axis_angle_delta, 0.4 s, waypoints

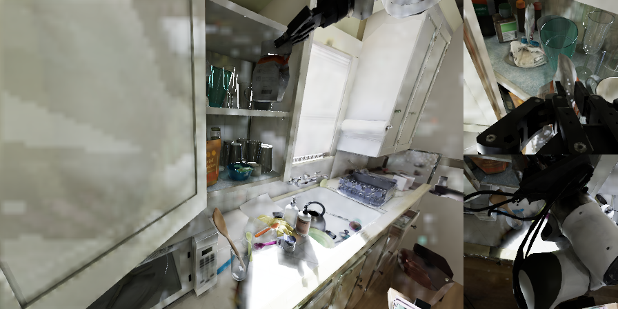R 559 20 860, 83 29 -48, 34 -94 1, 18. Camera 299 496 648, 65 -71 -27, -73 -69 5

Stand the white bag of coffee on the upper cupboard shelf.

position: 3.8 -0.1 -0.4; rotation: -0.11 -0.78 -0.62 0.2; gripper: 0.0
